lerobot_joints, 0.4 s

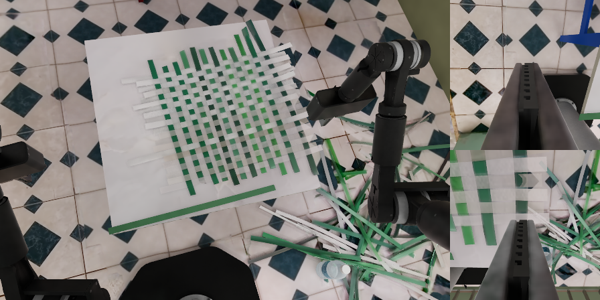R joints -71 73 100 -108 15 131 -5, 466 -436 146, -3 0 -100, 0 -100 0, 0. L joints -109 -115 97 -107 18 125 -6, 483 307 142, 3 -12 -99, 3 -99 12, 0. Camera 190 33 969, 29 -21 -93, -26 -96 14
{"right_j1.pos": -70.9, "right_j2.pos": 73.4, "right_j3.pos": 100.2, "right_j4.pos": -108.1, "right_j5.pos": 15.4, "right_j6.pos": 131.0, "right_j7.pos": -5.2, "right_grip.pos": 0, "left_j1.pos": -109.1, "left_j2.pos": -114.7, "left_j3.pos": 96.6, "left_j4.pos": -106.6, "left_j5.pos": 17.8, "left_j6.pos": 125.1, "left_j7.pos": -5.7, "left_grip.pos": 0}

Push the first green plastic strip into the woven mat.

{"right_j1.pos": -74.2, "right_j2.pos": 71.8, "right_j3.pos": 100.4, "right_j4.pos": -108.5, "right_j5.pos": 16.9, "right_j6.pos": 130.7, "right_j7.pos": -4.3, "right_grip.pos": 0, "left_j1.pos": -104.3, "left_j2.pos": -115.4, "left_j3.pos": 108.5, "left_j4.pos": -104.8, "left_j5.pos": 8.3, "left_j6.pos": 120.5, "left_j7.pos": -21.7, "left_grip.pos": 0}
